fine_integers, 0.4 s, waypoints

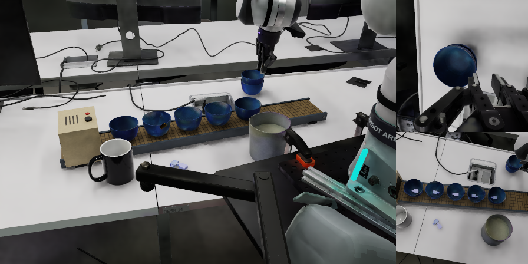R 711 -141 128, 21 -1 -98, -97 9 -21, 25. Camera -384 528 667, 79 -30 -54, -36 -93 0
71132,-14076,12792,-20101,22055,-2228,2518

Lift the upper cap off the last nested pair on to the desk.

72609,-14241,11315,-20338,21743,-2400,2520
